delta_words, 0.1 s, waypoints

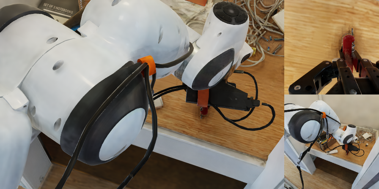R 165 907 512, -1 100 -1, -99 -1 14, 19. Camera 930, 0 86 51, 100 0 0

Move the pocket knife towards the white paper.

R right 2 down 4 away 3 ccw 1 close 19
